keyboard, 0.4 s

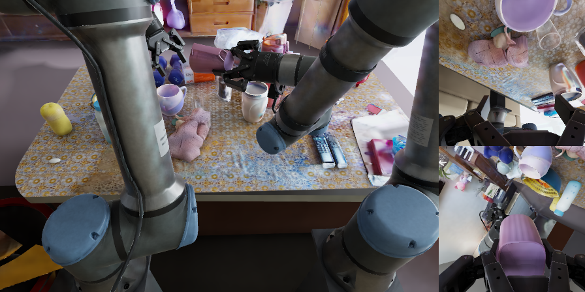R -3 376 660, -88 14 45, -33 49 -80, 59. L -140 441 734, 50 78 -36, 60 -2 80, 88. Camera 657, -1 73 68, 100 1 0

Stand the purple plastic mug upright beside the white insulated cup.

R> x41 L> d18 r21 s12 k3 e1 l26
